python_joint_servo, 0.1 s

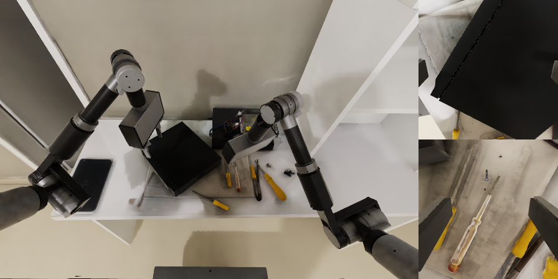R joints 135 -94 -115 -90 17 116 4, 549 -102 86, 23 12 -96, 48 -88 1, 50. L joints -131 -90 136 -102 -38 127 -138, 552 189 160, -1 -1 -100, 97 -25 0, 80. Torso joints 492. Base. Camera 146 -1 684, 63 1 -78, 1 -100 0
right.servo_j([2.353, -1.641, -2.001, -1.563, 0.304, 2.021, 0.065])
right.gripper.move(0.050)
left.servo_j([-2.294, -1.577, 2.380, -1.782, -0.657, 2.216, -2.417])
left.gripper.move(0.080)
torso.move(0.492)
base.move(0.000, 0.000, 0.000)

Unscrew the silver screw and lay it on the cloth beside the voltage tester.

right.servo_j([2.372, -1.645, -1.986, -1.627, 0.310, 2.101, 0.076])
right.gripper.move(0.060)
left.gripper.move(0.081)
base.move(0.000, 0.000, 0.001)
